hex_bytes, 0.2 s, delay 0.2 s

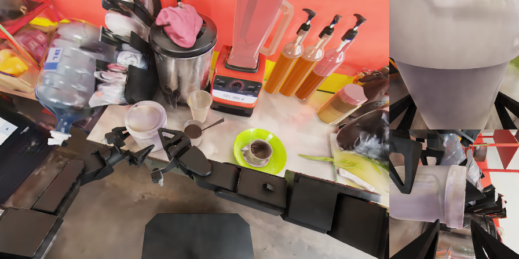R -90 458 245, -69 13 71, -9 -99 9, 43. L -178 544 284, 75 8 66, 66 0 -75, 99. Base. Camera 594, 1 86 50, 100 -1 0

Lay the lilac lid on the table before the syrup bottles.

8157F87FA80180E7F6933800800800800800800273800800800
